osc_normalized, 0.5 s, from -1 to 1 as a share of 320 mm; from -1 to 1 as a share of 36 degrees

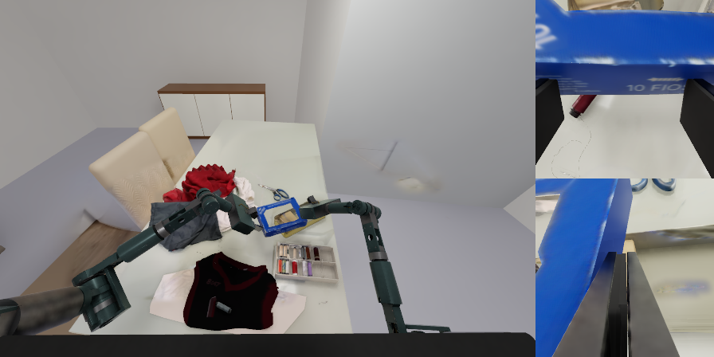R 638 -167 132, 56 44 -70, 47 -87 -17, 0. L 573 43 124, 20 -57 -80, -94 -34 1, 60. Base. Camera 104 0 780, 76 -1 -66, 0 -100 0

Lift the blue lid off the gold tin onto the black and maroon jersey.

[-0.064, 0.061, -0.015, 0.005, -0.002, -0.055, 1.00, -0.043, 0.067, -0.013, 0.000, -0.003, -0.051, -0.50, 0.000, 0.000, 0.000]
